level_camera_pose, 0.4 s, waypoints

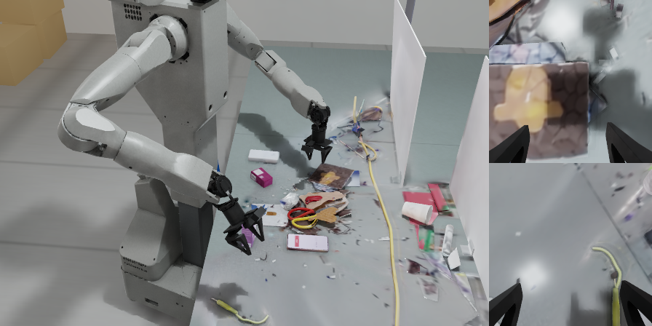R 31 1090 1145, 54 75 -38, -55 -3 -84, 77. L 307 1200 1781, 0 100 -9, -81 5 58, 59. Base. Head 0 57. Camera 1310, 0 56 83, 100 0 0
R508773536554575462445497416077 L577800695500600491419505558059 B500500500 E500500

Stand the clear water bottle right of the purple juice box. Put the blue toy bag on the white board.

R510770522552573456438496422072 L585800708501599490415507553055
